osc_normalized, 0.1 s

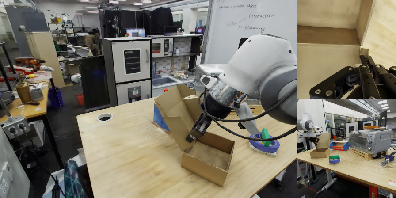R 526 310 136, 27 28 -92, -52 85 11, 3. Camera 266 634 475, 76 -47 -44, -52 -85 0

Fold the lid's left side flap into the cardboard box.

[0.000, 0.000, 0.000, 0.000, 0.000, 0.000, 1.00]
